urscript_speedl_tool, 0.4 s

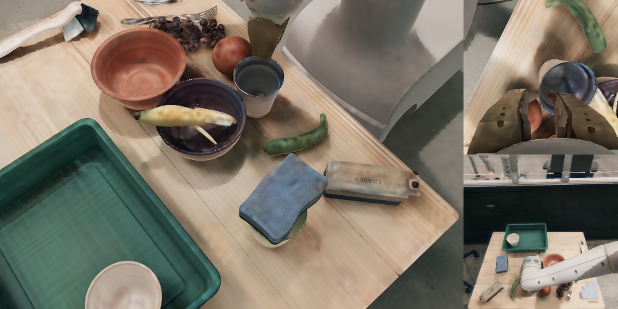R 55 500 444, -4 99 -12, -33 -13 -94, 31. Camera 597, 0 89 46, 100 0 0

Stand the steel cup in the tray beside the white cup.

speedl(in_tool([0.000, 0.000, 0.020, 0.00, 0.00, 0.00]), a=5)
rq_move(205)
